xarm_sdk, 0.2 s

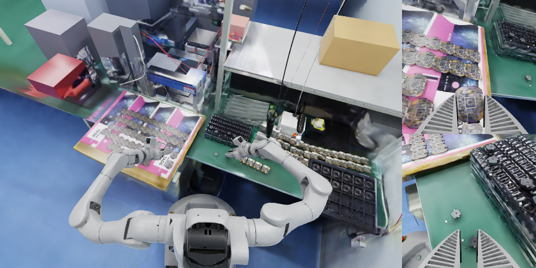R 570 -155 78, 37 43 -82, 71 -70 -5, 27. L 539 245 133, 56 -41 -72, -32 -91 26, 45. Camera -145 30 1332, 57 0 -82, 3 -100 2
right.set_servo_cartesian([569.5, -155.5, 78.3, -176.5, -34.6, 43.4])
right.set_gripper_position(194)
left.set_servo_cartesian([539.1, 244.7, 133.0, 160.0, -39.6, -6.6])
left.set_gripper_position(318)

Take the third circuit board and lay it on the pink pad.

right.set_servo_cartesian([570.2, -161.4, 69.0, -178.8, -28.6, 42.1])
right.set_gripper_position(209)
left.set_servo_cartesian([503.1, 278.5, 100.7, 172.6, -39.7, -15.7])
left.set_gripper_position(237)
